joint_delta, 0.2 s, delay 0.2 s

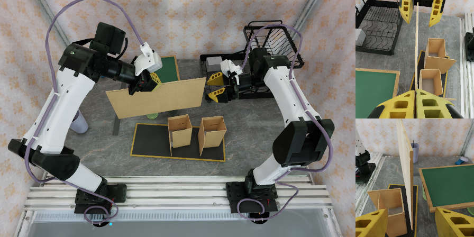R joints 2 93 89 -76 -72 -80, 297 -129 307, 0 95 -30, 100 -1 0, 51. L joints -23 91 112 -73 39 39, 273 53 371, 14 -78 -61, -98 -18 0, 2. Camera -131 -2 854, 49 -1 -87, -2 -100 0

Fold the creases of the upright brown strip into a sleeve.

R531524531445492451501 L494505506486507505498
